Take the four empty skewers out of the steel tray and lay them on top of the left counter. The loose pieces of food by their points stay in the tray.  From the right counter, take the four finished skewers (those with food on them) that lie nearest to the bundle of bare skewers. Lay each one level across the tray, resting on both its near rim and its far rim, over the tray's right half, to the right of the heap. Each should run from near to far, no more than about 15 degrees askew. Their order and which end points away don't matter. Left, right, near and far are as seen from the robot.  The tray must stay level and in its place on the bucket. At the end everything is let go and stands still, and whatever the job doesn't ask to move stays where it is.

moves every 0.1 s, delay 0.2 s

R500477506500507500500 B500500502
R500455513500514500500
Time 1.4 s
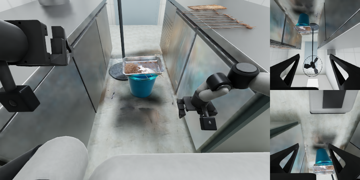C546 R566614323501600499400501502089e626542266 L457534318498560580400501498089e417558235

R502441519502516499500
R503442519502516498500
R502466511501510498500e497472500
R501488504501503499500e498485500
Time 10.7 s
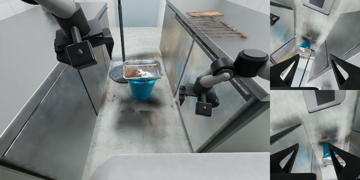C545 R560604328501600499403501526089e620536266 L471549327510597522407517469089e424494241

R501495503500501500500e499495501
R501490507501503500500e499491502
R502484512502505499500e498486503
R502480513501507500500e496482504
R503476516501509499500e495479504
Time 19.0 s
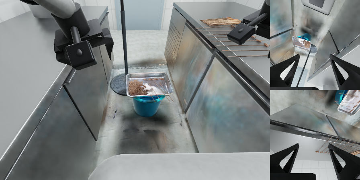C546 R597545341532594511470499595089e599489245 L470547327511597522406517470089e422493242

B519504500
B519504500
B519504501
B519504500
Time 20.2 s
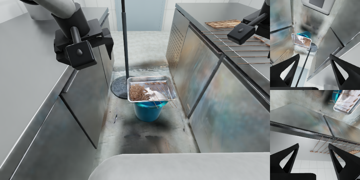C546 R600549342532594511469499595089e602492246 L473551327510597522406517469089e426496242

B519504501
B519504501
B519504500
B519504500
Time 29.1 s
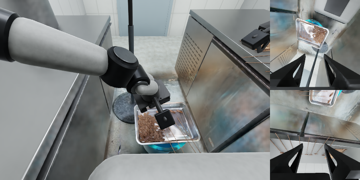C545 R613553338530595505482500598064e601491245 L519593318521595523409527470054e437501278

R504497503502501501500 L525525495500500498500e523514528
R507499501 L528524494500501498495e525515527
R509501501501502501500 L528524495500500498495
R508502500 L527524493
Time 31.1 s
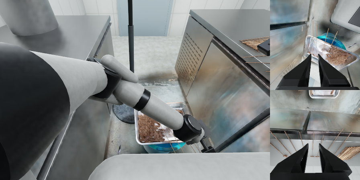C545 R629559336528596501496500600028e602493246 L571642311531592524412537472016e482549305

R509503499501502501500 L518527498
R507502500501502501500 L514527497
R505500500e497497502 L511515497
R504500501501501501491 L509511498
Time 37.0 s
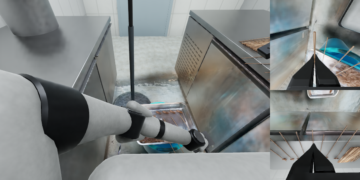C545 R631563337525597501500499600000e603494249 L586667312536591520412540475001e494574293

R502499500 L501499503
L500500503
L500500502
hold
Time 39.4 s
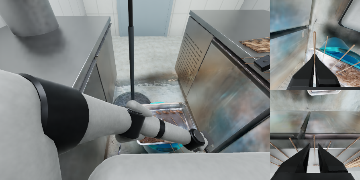C545 R635574335525597501500499600021e604496251 L586667313535591521412540475001e494573293

R498505500500500500495
R498505500500500500495
R498504500500500500495
R499503500500500500495
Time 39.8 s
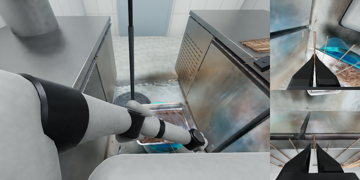C545 R635575335525597501501499600013e604496251 L586667313535591521412540475001e494573293

R499502500500500500495
R500502500500500500495
hold
hold
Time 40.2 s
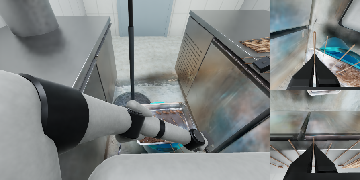C545 R635575335525597501501499600002e604496251 L586667313535591521412540475001e494573293

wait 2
R499492500500500500508
R498483500
R496467501
R494457501
R495468503
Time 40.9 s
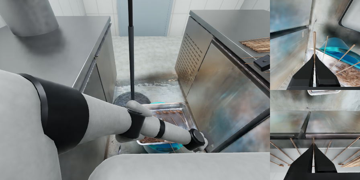C545 R634571335526597500501500600002e604495250 L586667313535591521412540475001e494573293

R498486502
hold
hold
hold
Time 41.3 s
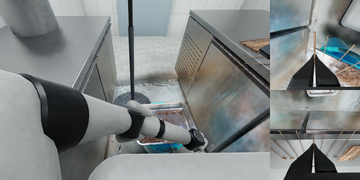C545 R632563337526596502499498600002e603494248 L586667313535591521412540475001e494573293

hold
hold
hold
hold
hold
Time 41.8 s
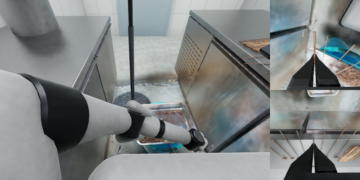C545 R632563336526597501500499600002e603494247 L586667313535591521412540475001e494573294

R495500500500496500490 L498493499500500500490
R490500500500492500499 L497486498
R484500499500487500499 L494474495
R480501499500484500499 L487470496500500501500
R485500501501489499499 L487477499
R488500501502490499499 L483480503500499502500
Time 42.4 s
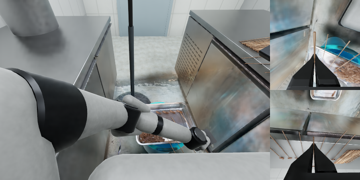C545 R626563335524597504483501599002e603493245 L584656312535591522412540476001e489568298

R485500501502488499499 L478478503500499503500
R484500500501488500499 L478476504500500503500
R484499501501488500499 L476478506500499503500
R484500501501487499499 L472478507500499504500
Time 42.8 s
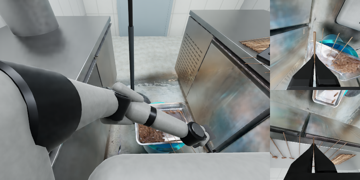C545 R622563335524597507471500596002e603493243 L577648313532592523411538476001e483561302

R484500501501487499499 L472478507500499504500
R484500500501487500499 L473477508501499503500
R484500500501488500499 L472477507500499503500
R483500500501488500499 L472478506500499504500
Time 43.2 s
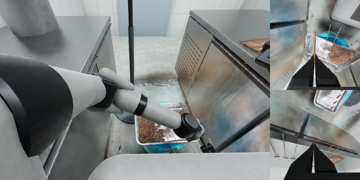C545 R616563334522597511455500589002e603493242 L567639316528593524409534475001e475551305

R482501500501487500499 L472478507500499504500
R483501500501487500499 L472477506500499504500
R484500500501488499499 L473478506500499503500
R484500501501488499499 L473478506500499503500
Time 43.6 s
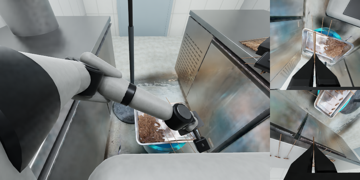C545 R610563334520597515441500581002e603493241 L556630319523594525408529473001e466541305

R482501501501487500499 L472477504499500504500
R483502501501487500499 L474477505500500504500
R482503500501487500499 L474477506500499503500
R483503500501487500499 L473478503499499503500
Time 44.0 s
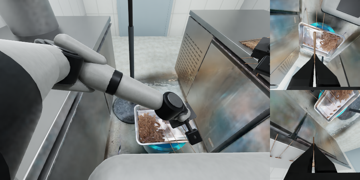C545 R604563333518597517429500571002e603493240 L546620323518595527407525472001e458531303

R483503501501487500499 L473478504500500503500
R484505501501487500499 L473477504500500504500
R483507501501487500499 L473476504499499504500
R483508500501487500499 L475477505500499503500
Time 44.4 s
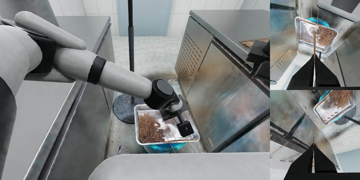C545 R600565333514597521419500558002e603493240 L535611325513595528407521471001e450522299

R483512500501487500499 L474478504500500503500
R484514500501487500499 L473477503499500503500
R485516499500487500499 L474476504500499503500
R487521499500487500499 L474477504500499503500
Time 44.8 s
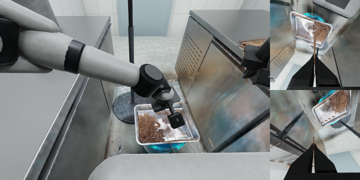C545 R595568333511596524410499544002e603493242 L525601328509596528406517470001e443513292

R488527499500487501499 L474477502499500503500
R489529497499488501499 L475477504500499503500
R493533497499490500499 L474477504500499503500
R495534499500490500499 L475477502499500503500
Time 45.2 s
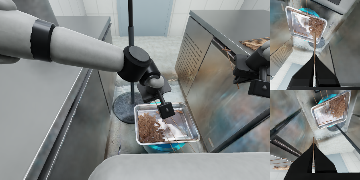C545 R591577332507596526404499529002e604494245 L514591332503596529406513468001e437506284

R495535498500491500499 L475477504499499503500
R495535498500492501499 L474478504500499503500
R495535499500492501499 L473479504500499503500
R496534499500492501499 L473479505500498503500
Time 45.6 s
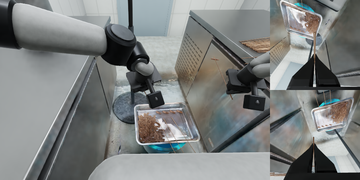C545 R591590332505596526402500518002e605497250 L505582334499596529406509467001e433500275

R496534498500492501499 L472480507500497503500
R496535500501492500499 L470481507499497502500
R497535499500493500499 L470482506499497502500
R497534499500494501499 L469484506499497502500
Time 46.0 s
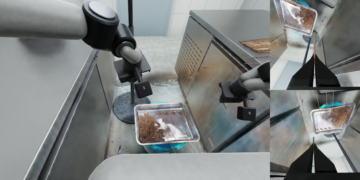C545 R591603331502596527400500508002e605500255 L493574337494595529407505464001e429497267

R499534500501494501499 L468486506499497502500
R498534500500494501499 L468487506500496502500
R498535499500495500499 L468489506499495501500
R497534501501496500499e504521516 L467491506499495501500
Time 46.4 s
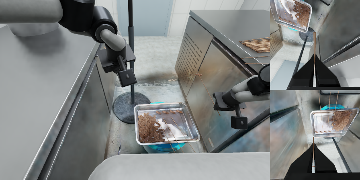C545 R591616331500596527400499501002e606505262 L480567340489595529409502459001e427496261

R497534498500496501499e504522515 L466492507499494501500
R497534499500497501499 L467495505499495500500
R499534502 L466496506499494500500
R495534501500497501499 L466499505498494500500
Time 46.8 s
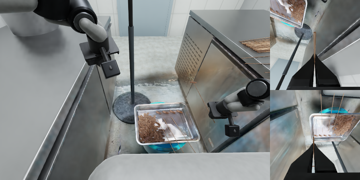C545 R592630330500596527400501497002e607513270 L465563344485595528413501451001e425496256

R495534500500497501499 L467501505498494500500
R495533503 L467504505498494499500
R494532503 L466506504498493499500
R494533502 L466506505498493499500
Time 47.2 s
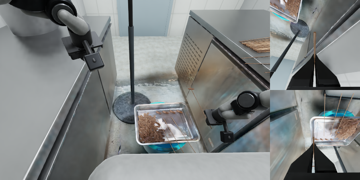C545 R592642330500597526400501495002e606520275 L453562346483595526417500445001e424496254

R495533502 L467507505498493498500
R494531502 L469508505498494498500
R494520501 L481507502498496499500
R494516502 L487506502499498499500
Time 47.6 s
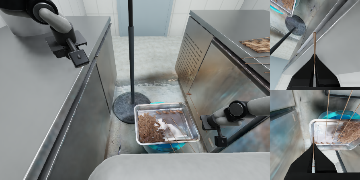C545 R592654330500597526400501495002e605529280 L439562349481596523423500436001e423497254

R496514505 L487505502499498499500
R495515504 L485506502499497499500
R494514502 L488507501
R495510504 L492506501499499499500
